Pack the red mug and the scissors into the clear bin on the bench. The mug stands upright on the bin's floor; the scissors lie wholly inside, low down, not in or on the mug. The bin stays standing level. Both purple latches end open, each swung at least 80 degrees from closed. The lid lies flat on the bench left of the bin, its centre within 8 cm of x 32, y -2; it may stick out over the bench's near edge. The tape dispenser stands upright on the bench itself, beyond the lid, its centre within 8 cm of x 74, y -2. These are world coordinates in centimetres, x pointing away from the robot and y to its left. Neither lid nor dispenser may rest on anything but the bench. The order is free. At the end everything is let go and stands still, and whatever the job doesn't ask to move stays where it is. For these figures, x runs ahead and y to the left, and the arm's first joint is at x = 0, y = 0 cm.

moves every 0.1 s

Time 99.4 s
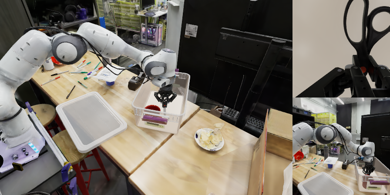C538 R524675448500600495600500497018e417569416

R504507507505501500522
R504506507505501499522
R504506507505501499522
R504506507505501500514
R503506505504501500505
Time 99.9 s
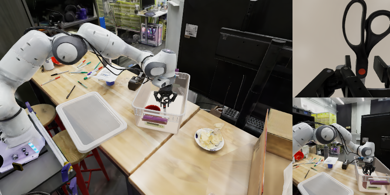C538 R524676450500600497600500496040e417569416

R503505502503500500500
R503503501
R502501501
hold
hold
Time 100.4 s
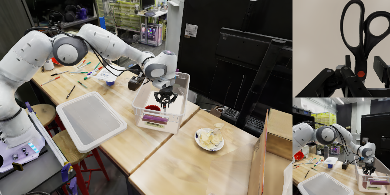C538 R525677450500600499600500496040e418570415

hold
hold
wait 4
R499484499
R499467499
R498447499
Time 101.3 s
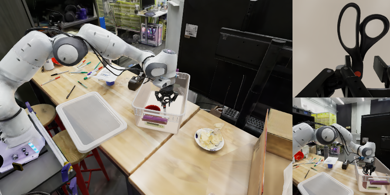C538 R526674451501600500600499497040e418569415

R496431497
R494422495
R492419493
R490422492
R489425491497501502500
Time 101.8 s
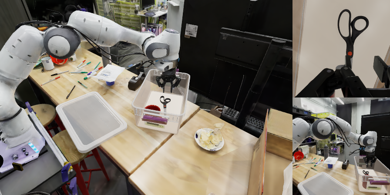C538 R527648452501600502600499497040e414561413

R484428488497501501525
R479430485497501501525
R474431482496501501540
R470431481496501501537
R474450483496501501528
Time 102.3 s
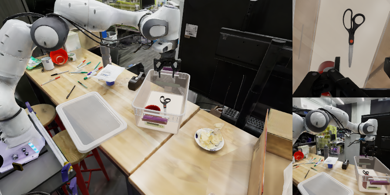C538 R524626451501600503600499497069e409552410

R478471486496501501520
R483489487495501502511
R486499488495501502500
R488501488495501501500
R490499489495501501500
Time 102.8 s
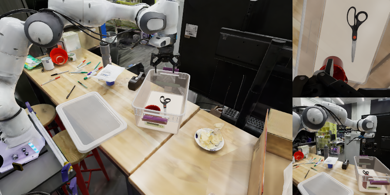C538 R520619449501600502600500498089e406549409

R491497491496502501500
R493495495
R495495497
R497497499
hold
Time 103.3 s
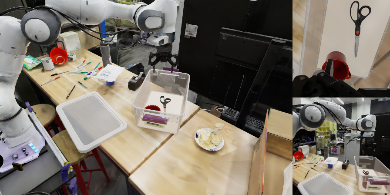C538 R518618447500600499600500496089e405547409

hold
R501502501
R502501501
R502501501
R502501501
R502501501
R502501501
R502501501
R502500501
R502500501
R502500501
R502500501
R502500501
R502500501
R502500501
R502500501
hold
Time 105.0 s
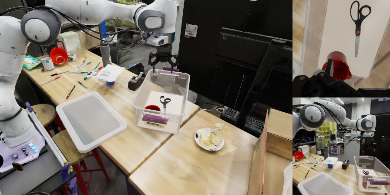C538 R518618447500600499600500496089e405547409

hold
hold
hold
hold
hold
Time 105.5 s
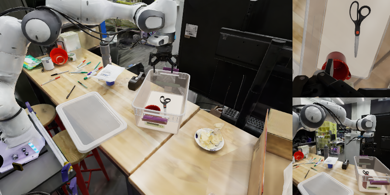C538 R518618447500600499600500496089e405547409

hold
hold
hold
hold
hold
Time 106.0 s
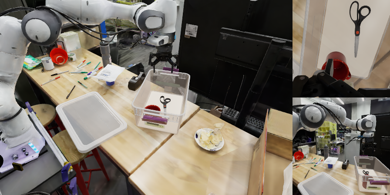C538 R518618447500600499600500496089e405547409

done
